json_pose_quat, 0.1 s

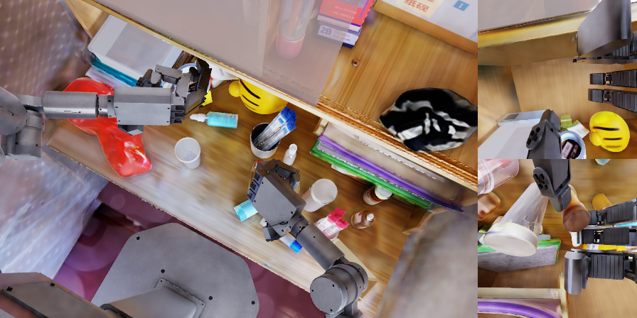R 471 -141 114, 61 -27 -75, -57 -80 -18, 24, tips -59 -74 130, -66 -109 132, -38 -116 123, -6 -90 64. L 529 185 306, 83 45 -35, 54 -81 25, 70, tips -58 73 136, -71 149 129, -49 176 130, -11 105 33. Camera 247 -128 1093, 23 12 -97, 47 -88 0
{"right": {"position": [0.471, -0.141, 0.114], "rotation": [0.025, 0.880, -0.313, 0.355], "gripper": 0.024, "thumb": [-0.059, -0.074, 0.130], "index": [-0.066, -0.109, 0.132], "middle": [-0.038, -0.116, 0.123], "ring": [-0.006, -0.090, 0.064]}, "left": {"position": [0.529, 0.185, 0.306], "rotation": [0.066, -0.762, -0.304, -0.567], "gripper": 0.070, "thumb": [-0.058, 0.073, 0.136], "index": [-0.071, 0.149, 0.129], "middle": [-0.049, 0.176, 0.130], "ring": [-0.011, 0.105, 0.033]}}

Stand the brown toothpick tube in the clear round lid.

{"right": {"position": [0.471, -0.142, 0.114], "rotation": [0.026, 0.880, -0.313, 0.356], "gripper": 0.021}, "left": {"gripper": 0.072, "thumb": [-0.058, 0.073, 0.135], "index": [-0.071, 0.149, 0.128], "ring": [-0.011, 0.105, 0.032]}}
